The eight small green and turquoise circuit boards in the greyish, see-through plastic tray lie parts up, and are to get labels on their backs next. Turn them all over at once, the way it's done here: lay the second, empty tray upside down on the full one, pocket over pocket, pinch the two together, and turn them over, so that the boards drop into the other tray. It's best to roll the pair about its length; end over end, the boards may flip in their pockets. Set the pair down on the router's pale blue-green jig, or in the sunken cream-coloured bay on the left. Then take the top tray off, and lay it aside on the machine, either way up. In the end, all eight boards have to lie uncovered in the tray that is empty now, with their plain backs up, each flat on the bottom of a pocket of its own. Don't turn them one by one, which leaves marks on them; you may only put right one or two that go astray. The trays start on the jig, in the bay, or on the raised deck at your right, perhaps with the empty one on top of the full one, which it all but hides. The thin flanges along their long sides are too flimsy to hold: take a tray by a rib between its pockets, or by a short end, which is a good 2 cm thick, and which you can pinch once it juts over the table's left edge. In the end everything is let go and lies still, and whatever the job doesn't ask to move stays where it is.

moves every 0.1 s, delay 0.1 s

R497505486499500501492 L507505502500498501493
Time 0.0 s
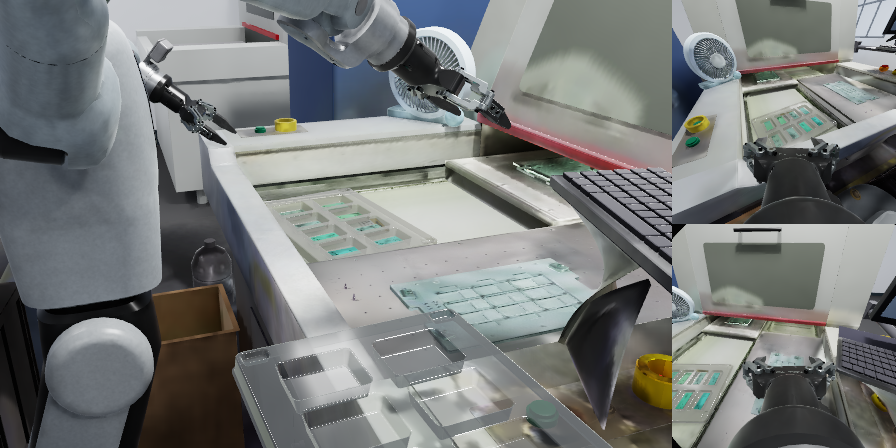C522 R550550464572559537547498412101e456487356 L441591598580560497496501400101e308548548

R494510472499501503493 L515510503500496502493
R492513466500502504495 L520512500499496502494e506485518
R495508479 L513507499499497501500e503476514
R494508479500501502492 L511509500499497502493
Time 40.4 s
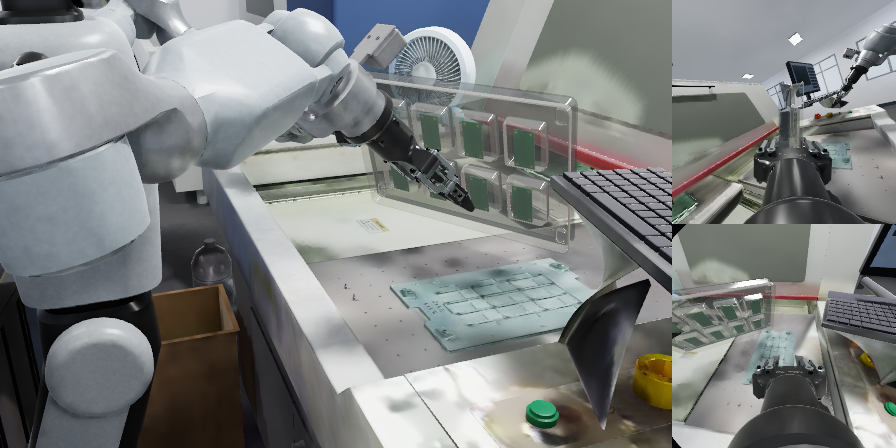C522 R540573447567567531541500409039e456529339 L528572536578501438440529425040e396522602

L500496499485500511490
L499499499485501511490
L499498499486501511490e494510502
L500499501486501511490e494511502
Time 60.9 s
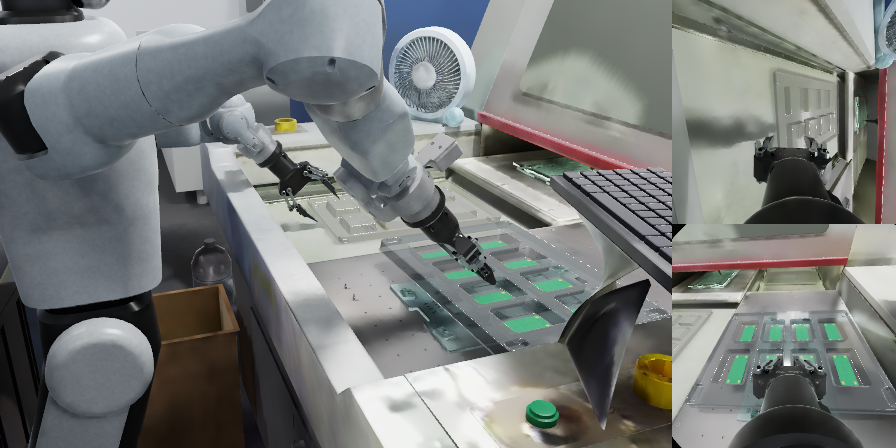C522 R558614474561574527537504407021e495512377 L492629588564575515573434517071e354579585

R504510495 L496462497
R503509497 L495463496
R502506499 L495463496e505502501
R501505500 L495463497e507505501
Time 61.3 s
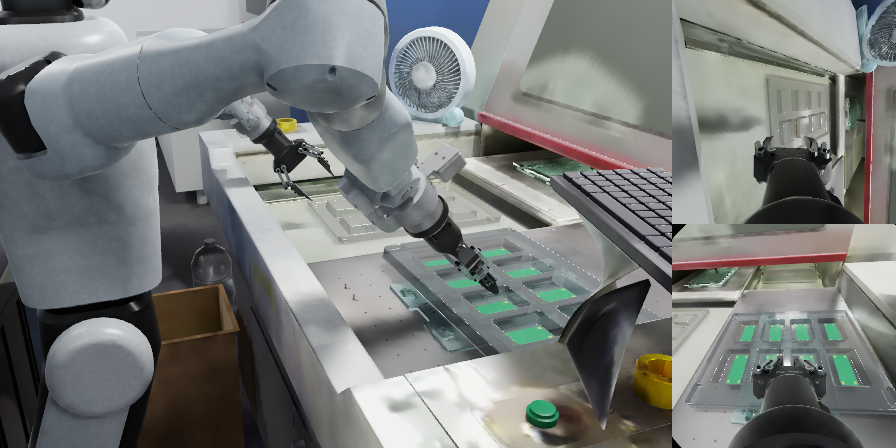C522 R559618472561574527536504407021e495513377 L490615588564575515573434518071e354578585

R501502501 L498476497
R501501501500501499520 L497476497
R501499501500501499519 L495471496
R500499501500500500517 L496461498
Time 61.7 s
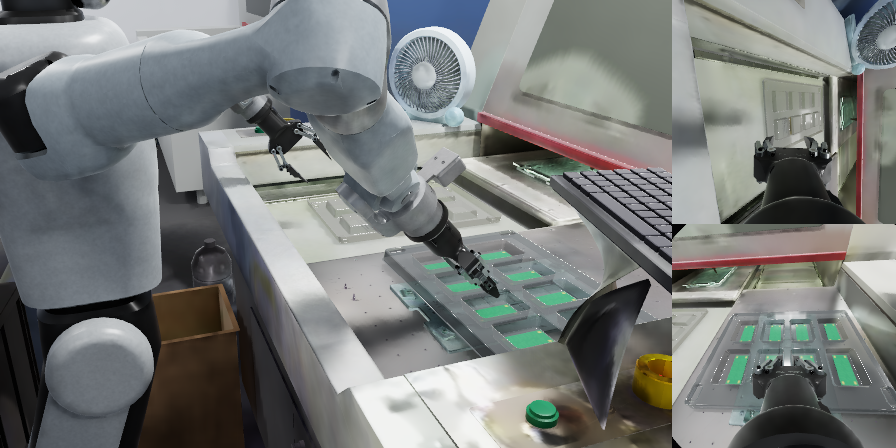C522 R559619472562574527535504406028e496514378 L488604587564575515573434518071e356579585

R500499501500500500506 L497476498
L499491499
hold
R495486498
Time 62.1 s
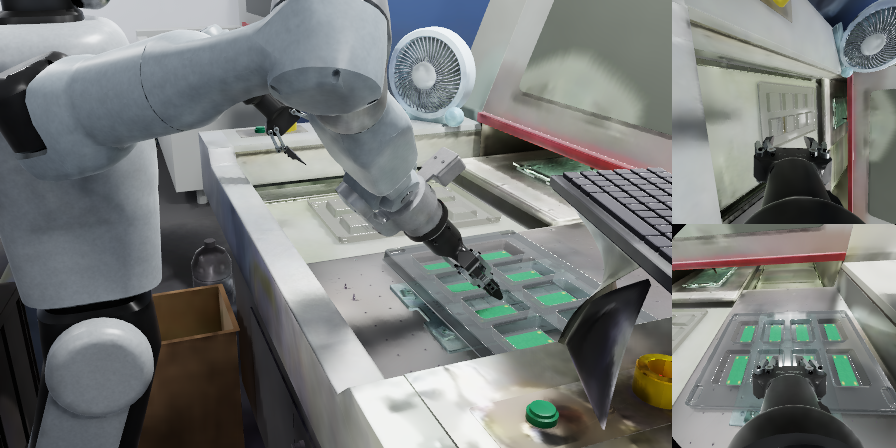C522 R559619472562574527535504406039e495514377 L487596587565575515573434517071e357576588

R490472496
R490470497
R488471497
R485469495
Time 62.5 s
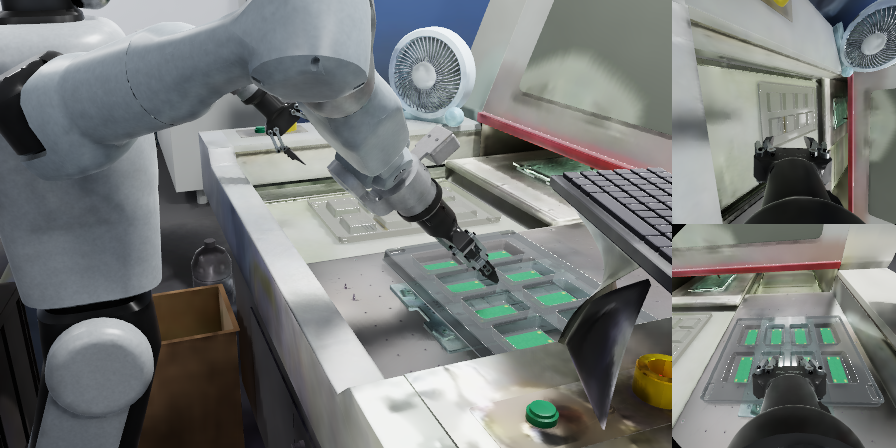C522 R556610471562574526535504406039e492510373 L487596587564575515573434517071e357576588

R485468497
R484469497
R482468496
R483468496
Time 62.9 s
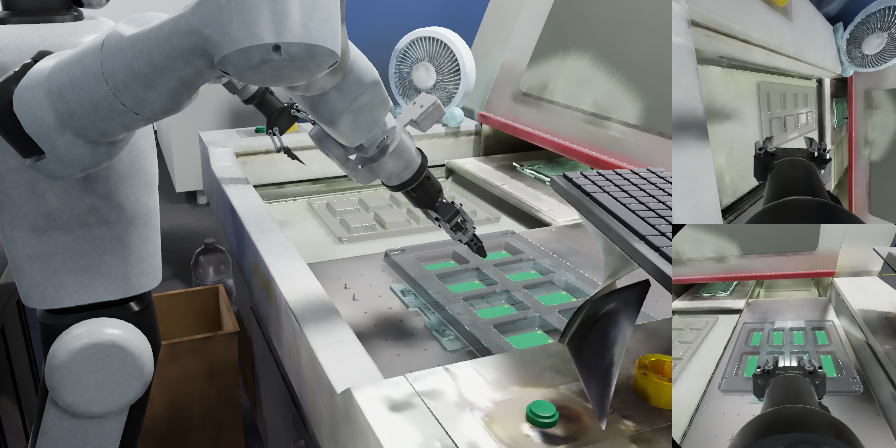C522 R550598469562574526535504406039e486507368 L487596587564575515573434517071e357576588

R488479498
R490484498
R490485497
R492483498
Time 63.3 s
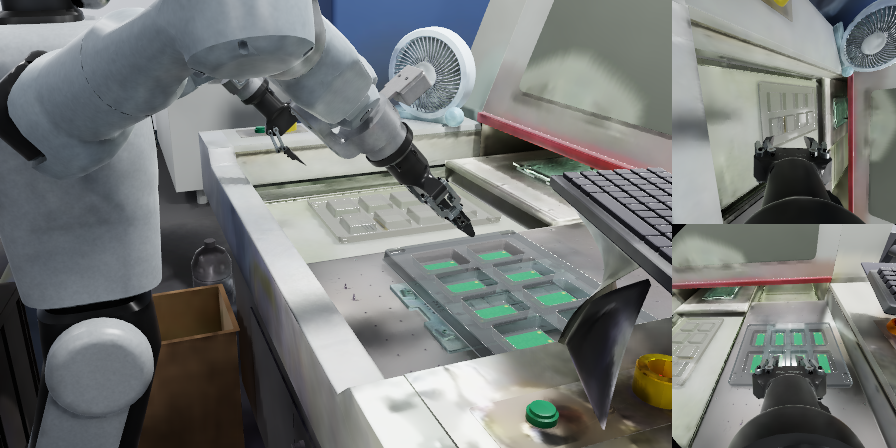C522 R545590467562574526535504406039e481505363 L487596587564575515573434517071e357576588

R493487498
R494490498
R495492498
R496493499
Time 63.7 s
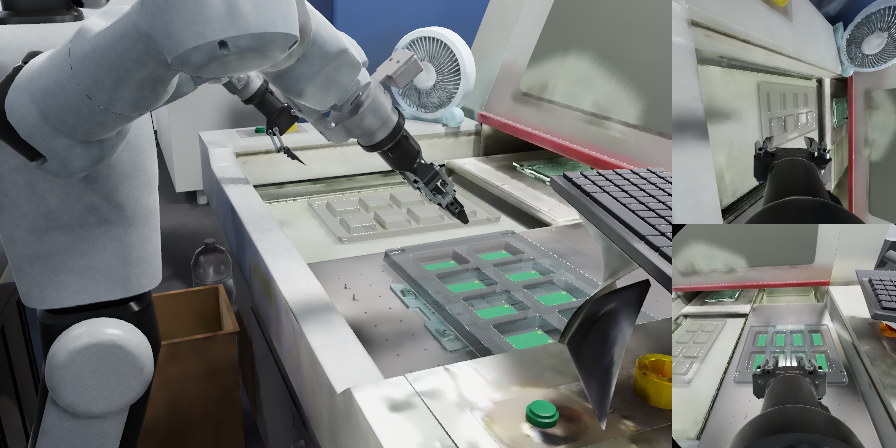C522 R543585467562574527535504406039e479504361 L487596587564575515573434517071e357576588

R496494499
R497495499
R497495499
R497495499
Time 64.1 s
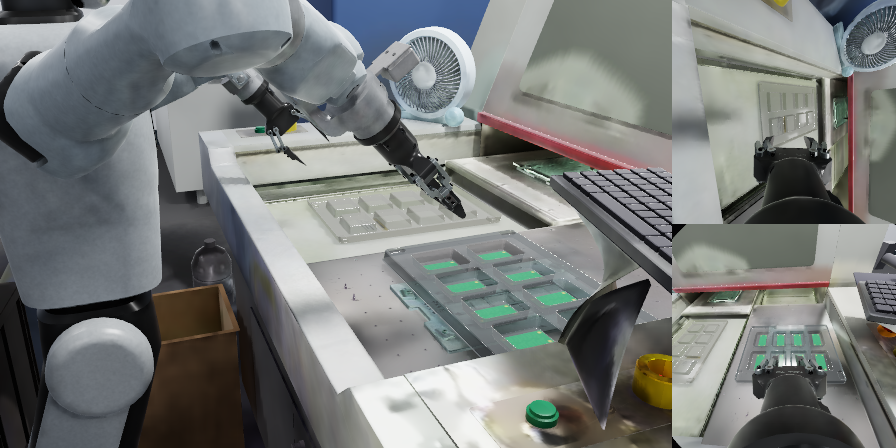C522 R541583466562574527535504406039e478504360 L487596587564575515573434517071e357576588

R497496499
R498498499
hold
hold
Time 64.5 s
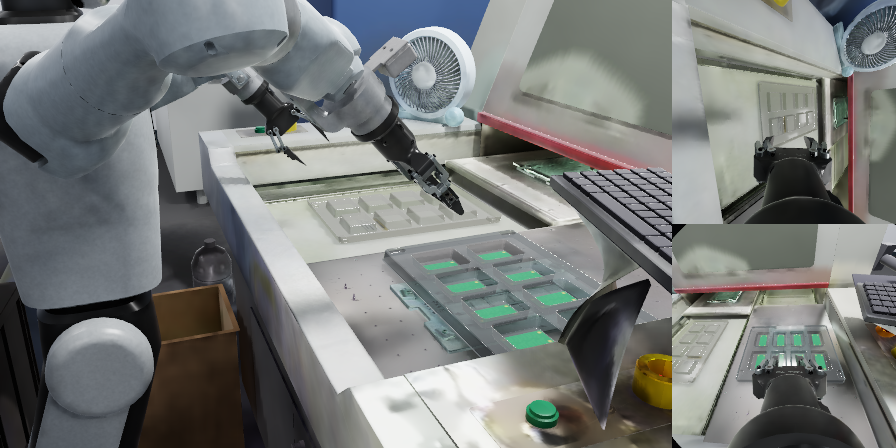C522 R541581466562574527535504406039e477504359 L487596587564575515573434517071e357576588

hold
hold
hold
hold
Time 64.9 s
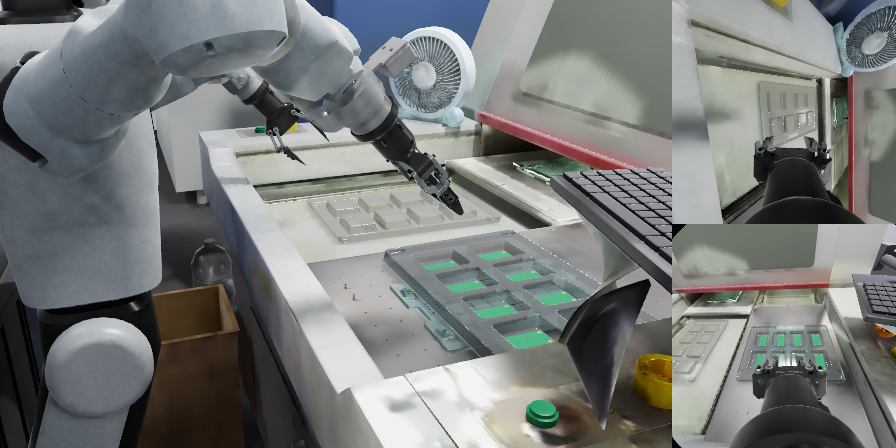C522 R541581466562574527535504406039e477504359 L487596587564575515573434517071e357576588

hold
hold
hold
hold
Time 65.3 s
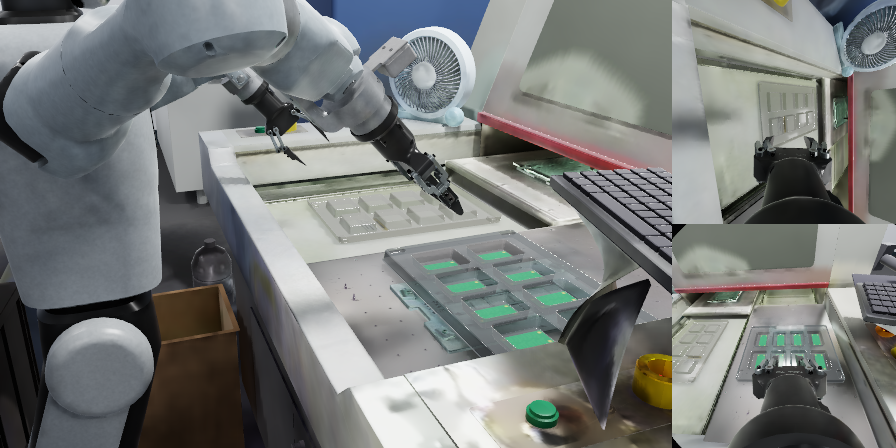C522 R541581466562574527535504406039e477504359 L487596587564575515573434517071e357576588

hold
hold
hold
hold
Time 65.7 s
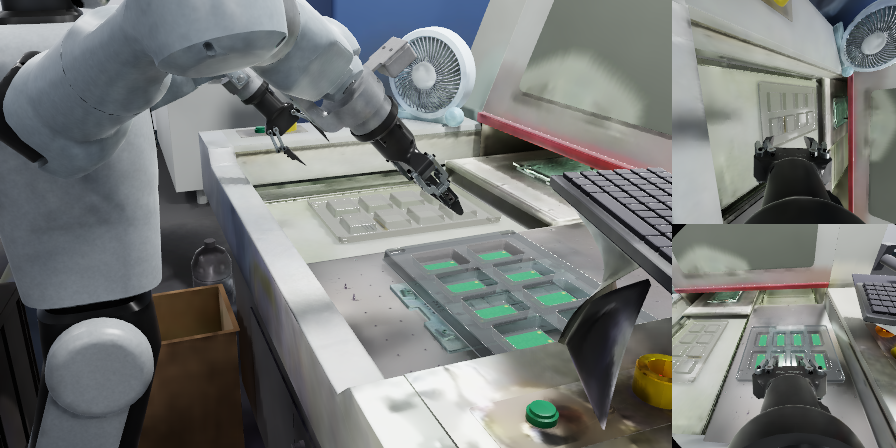C522 R541581466562574527535504406039e477504359 L487596587564575515573434517071e357576588

done
